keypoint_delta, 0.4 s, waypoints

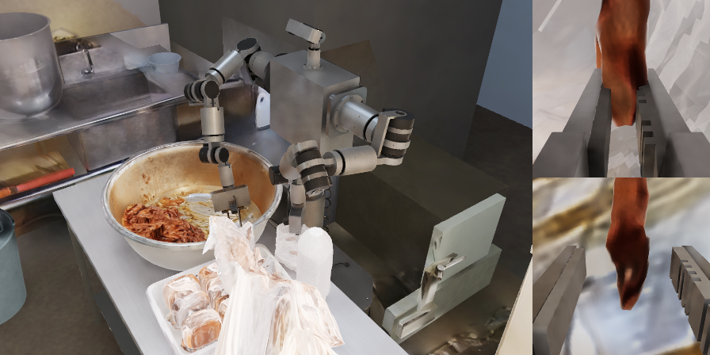R -122 1324 1601, 16 94 -31, -96 8 -27, 32. L 116 1273 1461, 3 100 -5, 18 5 98, 8. Camera 1354, 0 56 83, 100 0 0

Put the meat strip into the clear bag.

R500500500496500499504500501 L499519495498500492501501508
